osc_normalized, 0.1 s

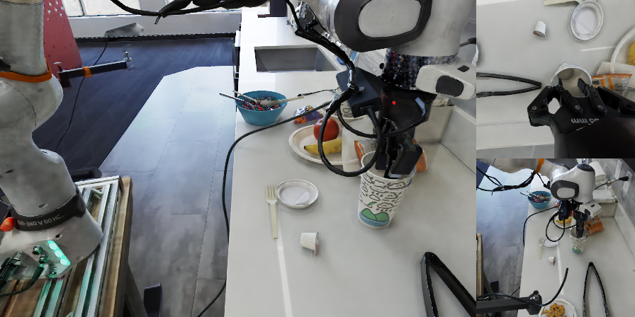R 641 -179 120, 1 0 -100, 35 94 0, 46. Camera 292 -540 446, 17 82 -55, 97 -23 -4

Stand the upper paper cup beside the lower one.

[0.002, 0.000, 0.124, 0.000, 0.000, 0.000, -0.06]
